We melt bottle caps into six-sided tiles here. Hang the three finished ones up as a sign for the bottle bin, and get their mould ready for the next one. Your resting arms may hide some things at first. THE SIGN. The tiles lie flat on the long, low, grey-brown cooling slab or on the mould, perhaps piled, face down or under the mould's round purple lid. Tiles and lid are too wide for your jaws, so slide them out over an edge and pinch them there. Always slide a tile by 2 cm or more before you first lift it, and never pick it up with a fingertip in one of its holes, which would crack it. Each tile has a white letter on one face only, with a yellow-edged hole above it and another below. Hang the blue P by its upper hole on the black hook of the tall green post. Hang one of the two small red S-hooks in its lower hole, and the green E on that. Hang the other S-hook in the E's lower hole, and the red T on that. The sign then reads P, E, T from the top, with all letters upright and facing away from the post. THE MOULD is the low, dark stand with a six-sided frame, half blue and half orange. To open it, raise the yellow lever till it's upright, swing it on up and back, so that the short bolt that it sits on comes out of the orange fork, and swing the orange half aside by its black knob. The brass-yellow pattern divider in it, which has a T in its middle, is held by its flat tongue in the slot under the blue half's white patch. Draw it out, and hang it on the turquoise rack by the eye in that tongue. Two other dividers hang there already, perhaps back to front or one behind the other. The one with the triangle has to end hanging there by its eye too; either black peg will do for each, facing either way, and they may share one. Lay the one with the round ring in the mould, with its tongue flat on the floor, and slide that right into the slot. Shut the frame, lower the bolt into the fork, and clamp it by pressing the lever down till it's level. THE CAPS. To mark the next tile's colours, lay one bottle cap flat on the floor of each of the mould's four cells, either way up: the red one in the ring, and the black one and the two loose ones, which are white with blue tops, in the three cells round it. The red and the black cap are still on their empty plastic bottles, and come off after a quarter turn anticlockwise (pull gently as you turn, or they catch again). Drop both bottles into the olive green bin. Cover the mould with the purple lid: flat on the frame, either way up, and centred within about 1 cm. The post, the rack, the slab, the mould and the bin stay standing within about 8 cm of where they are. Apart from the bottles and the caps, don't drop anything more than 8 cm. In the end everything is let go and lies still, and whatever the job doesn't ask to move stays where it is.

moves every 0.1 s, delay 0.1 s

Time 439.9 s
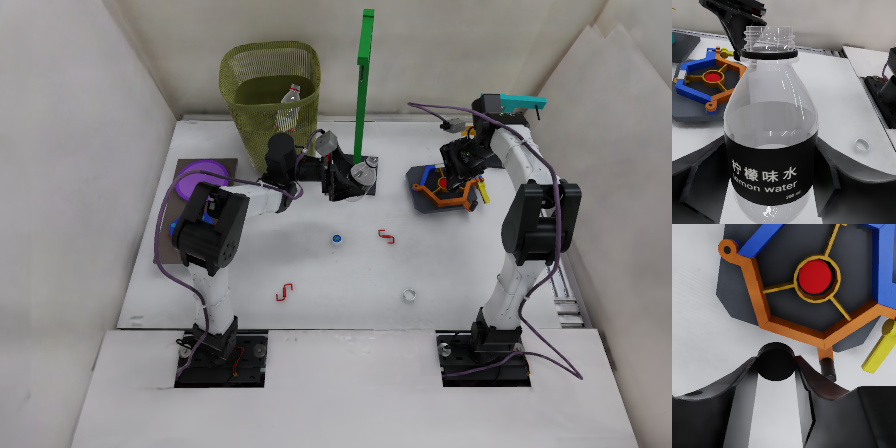C560 R577710401473592527590514541030 L515683391600493497496484401055

R521519519504505490490 L480465511505489501490
R515517514504503492490 L481464513505488501490
R512519511504502494490 L478458516505486501490
R510520507502502495490 L482459512507489501490
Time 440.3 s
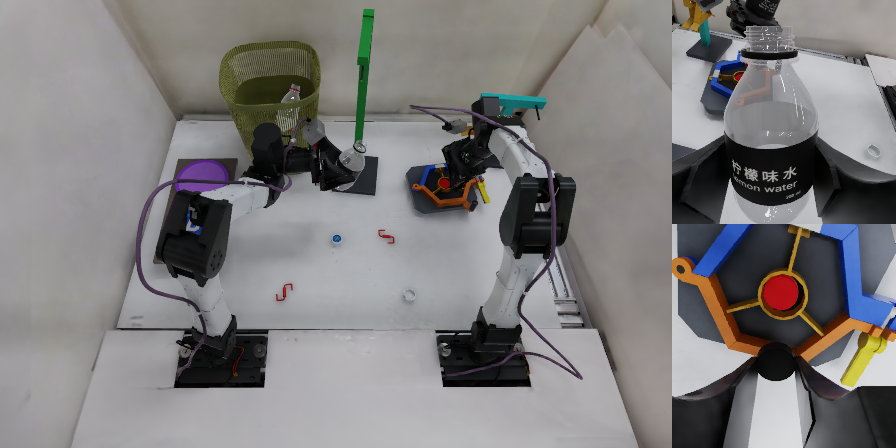C560 R581715406479593531592508538030 L508676396599495511510485402055

R509519502500502495490 L479455514508488501490
R508512502500502495490 L479456514507488501490
R507508501501502495490 L476455516507486501490
R507507500500502495490 L480460512507489501490
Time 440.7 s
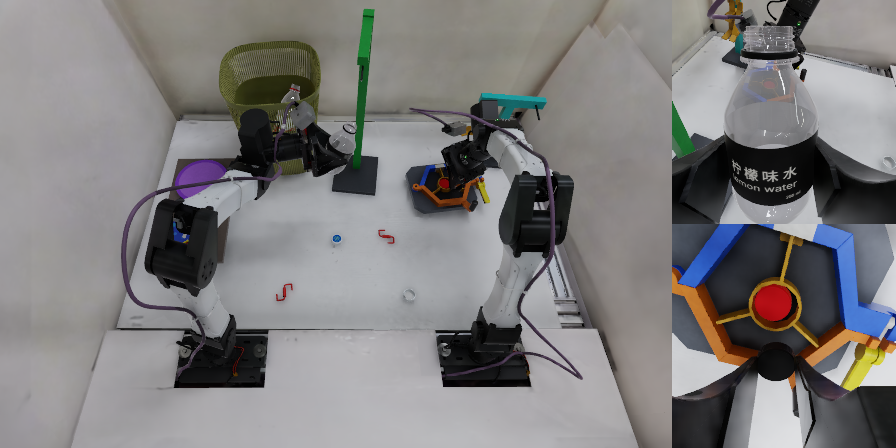C560 R582718407479593531592508538030 L502667401597496522521489403055

R507507499500502495490 L479457511507489501490
R506505498500502496490 L479456512507488501490
R503504499 L476452514507486502490
L480457509507489501490
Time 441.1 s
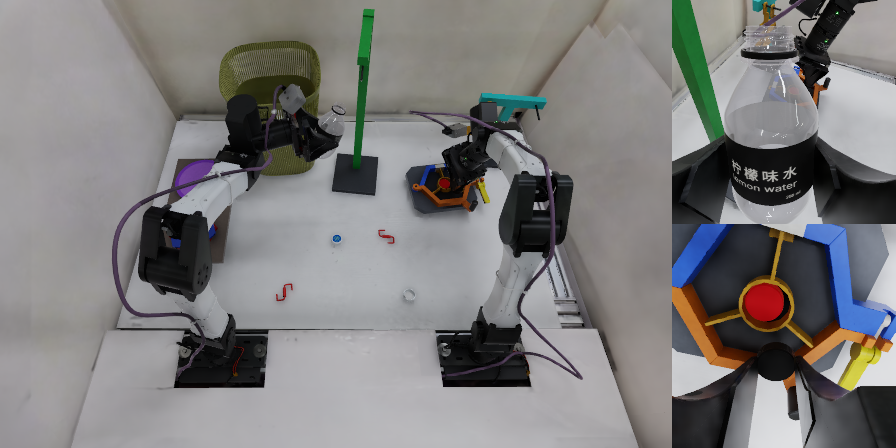C560 R584720406483594530593504537030 L495658408593497536535492407055

R500498501 L479455509508489501490
R499498501 L478456509507488501490
R499498500 L476454512507487502490
R498498499 L473449513508486502490
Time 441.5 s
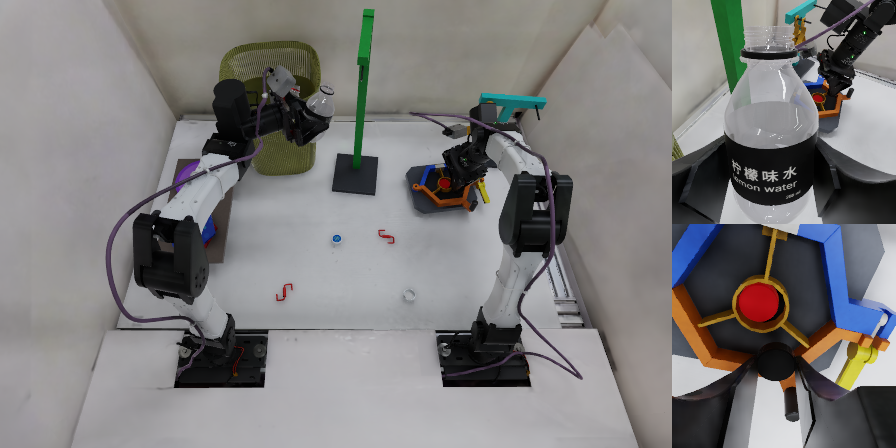C560 R584720407485594531593503536030 L488649414588497547547496412055

R499498499 L473447513509485502490
R499498499 L478454509508488502490
R499498499 L477456509507487502490
R499498499 L476457510506487502490
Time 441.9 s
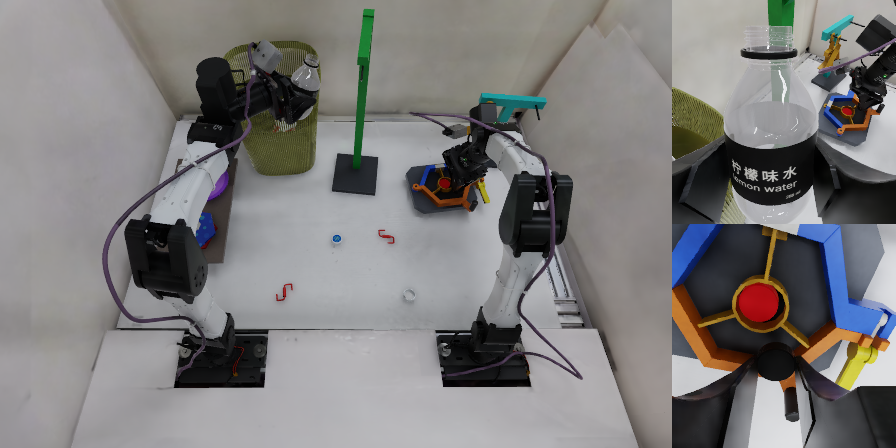C560 R584720407485594531593503536030 L481637419581496558558501419055

R499498499 L481464508506489501490
L480464511506488502490
L479469515504488502490
R500498500 L475470524505485502490
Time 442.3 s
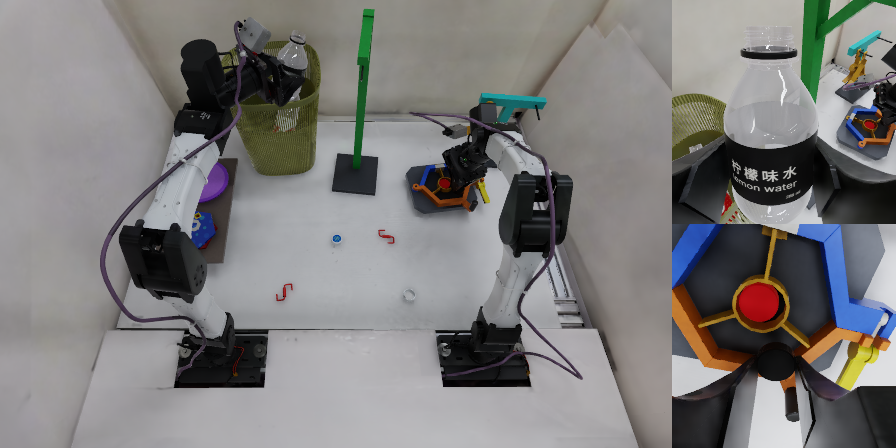C560 R584721407485594531593503536030 L475627422574494567567505426055

R500498500 L472470530506482502490
L478480524505485502490
R500498500 L485496528504486502490
R500498500 L489507532504486502490
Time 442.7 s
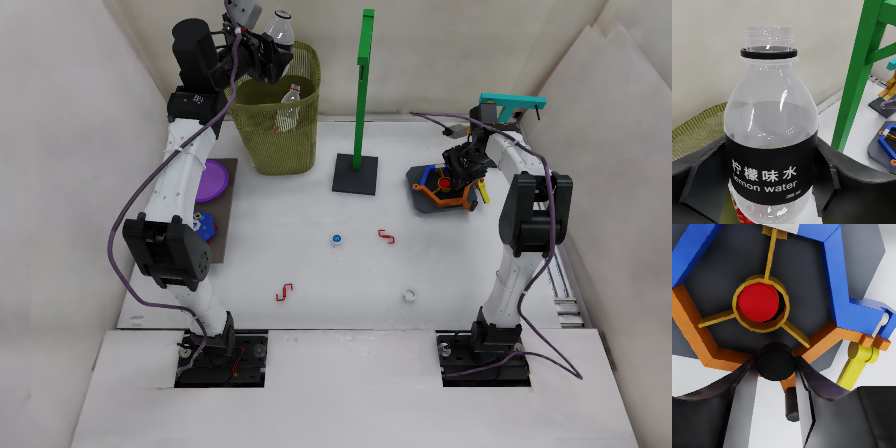C560 R584721407485594531593503536030 L468622431563493578578508438055

L492509532505487502490
L493510534507488502490
L498507532510489502490
L502505532512490502490
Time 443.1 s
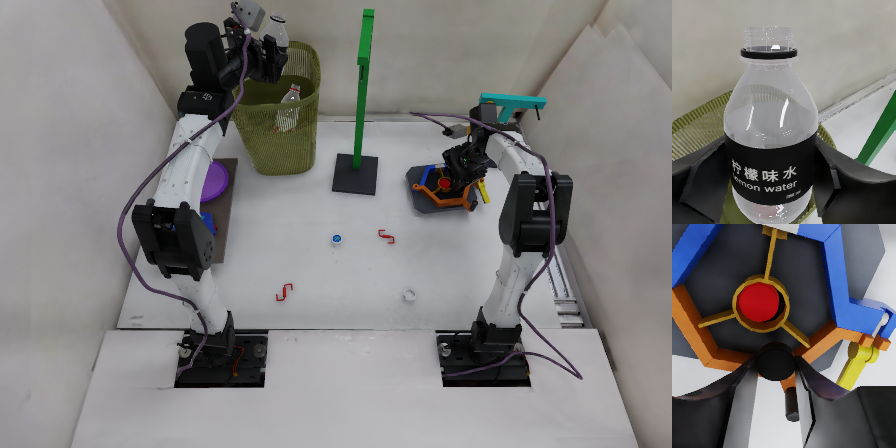C560 R584721407485594531593503536030 L464632442551498586586509449055

L504500524511493501490
L504508517509495501490
L503513510508497500490
L504517506508498500490
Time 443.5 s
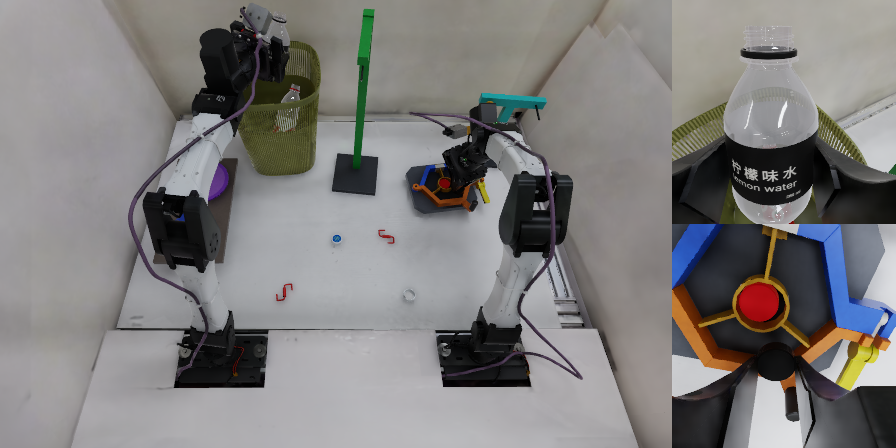C560 R584720407485594531593503536030 L463638449545496589589512456055

L506517506509499500490
L507503503510500500536
L508491501510501500536
L509484499509501500533
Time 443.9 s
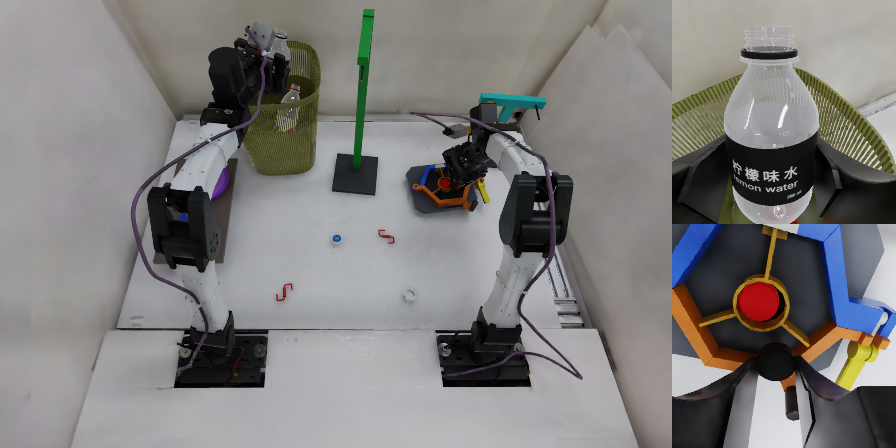C560 R584720407485594531593503536030 L463647451543496590590512458086

L509484498508502500500
L509487497507502500500
L508488497506502500500
L507490497505502500500
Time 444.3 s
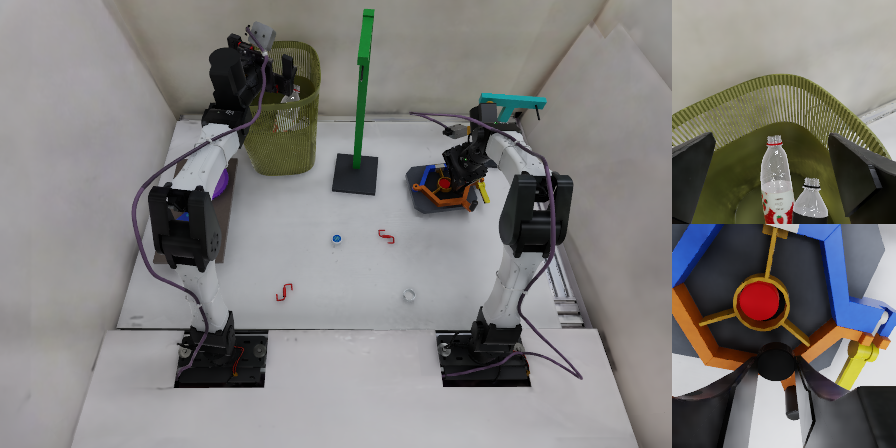C560 R584720407485594531593503536030 L464644451543492590590514459089

L505493497503501500500
L502495498
L500497498
L499498498
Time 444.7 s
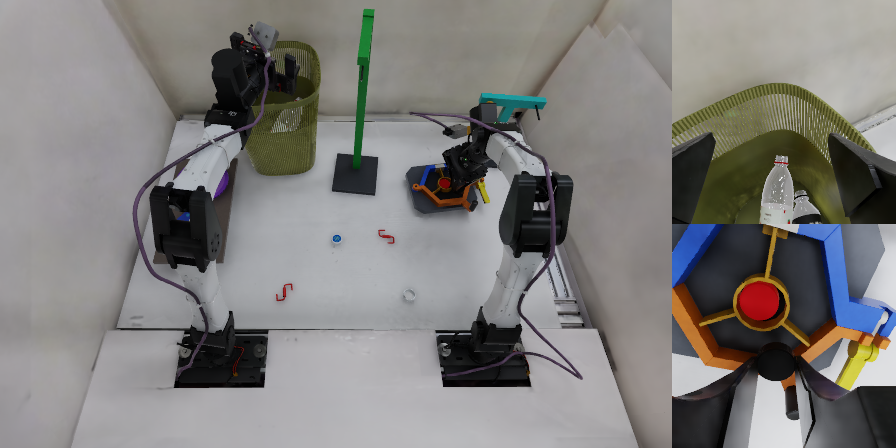C560 R584720407485594531593503536030 L465643450544489589590515458089

L496494485
L494491474
L492486466
L493477472503500499500
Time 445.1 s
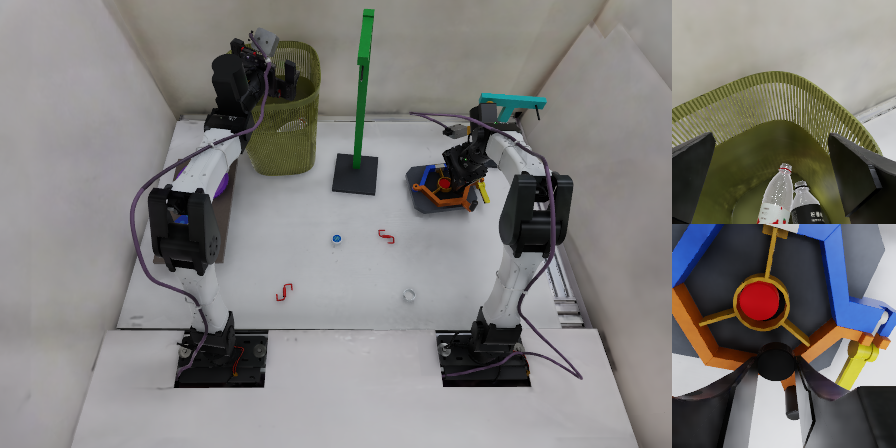C560 R584720407485594531593503536030 L464646446544493590590514458089

L493475476504500499500
L494484481
L494495483
L494495485
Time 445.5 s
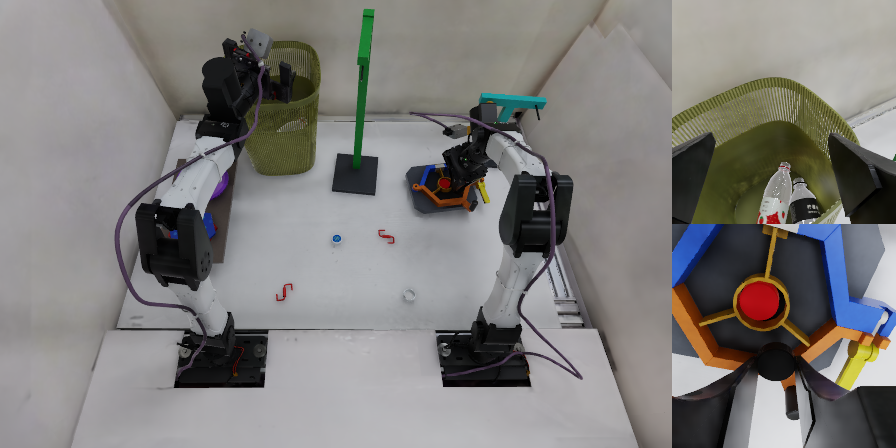C560 R584720407485594531593503536030 L463640440544489589590515458089

L494492486
L494491487
L494492487
L494494488
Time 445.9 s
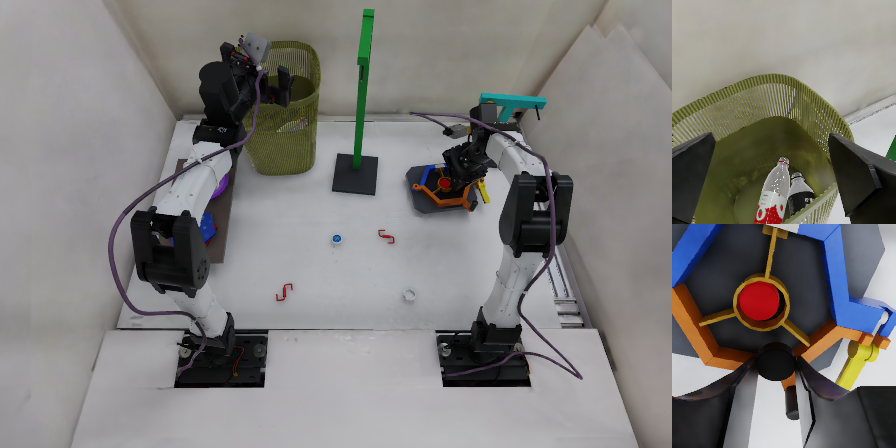C560 R584720407485594531593503536030 L462639436543488589590515458089

L494495488
L494496491
L495497494
L496498496
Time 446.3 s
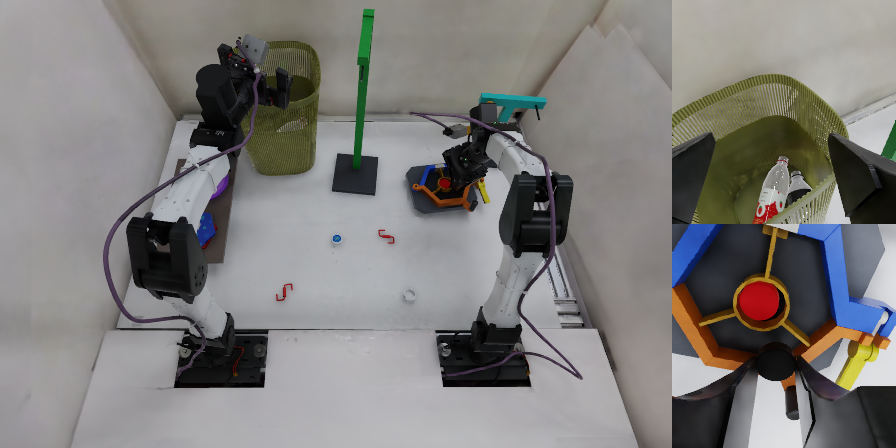C560 R584720407485594531593503536030 L462637434543488589590515458089

L497500497
L497500497
L496500497
L497500497
L498500498
